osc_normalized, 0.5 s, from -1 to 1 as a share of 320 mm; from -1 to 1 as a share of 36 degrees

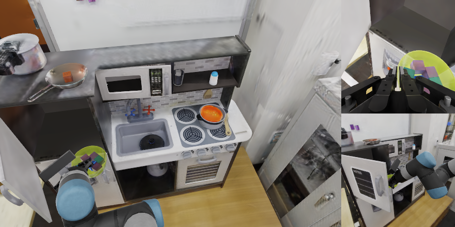R 591 216 156, 70 25 -67, 49 -85 20, 5. Camera 160 -1 815, 67 -17 -72, -24 -97 1

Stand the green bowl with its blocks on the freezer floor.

[0.096, 0.035, -0.003, 0.003, 0.001, 0.006, 1.00]
